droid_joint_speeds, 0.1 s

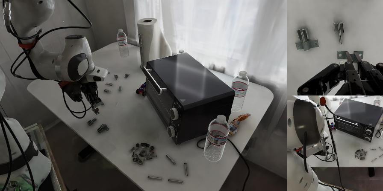R joints -14 7 38 -163 -21 167 37, 298 180 52, -3 1 -100, -16 99 1, 11. Camera 190 -541 647, 35 70 -62, 86 -51 -9

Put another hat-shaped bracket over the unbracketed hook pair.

[0.02, 0.00, -0.05, -0.05, -0.08, 0.06, 0.00, 1.00]
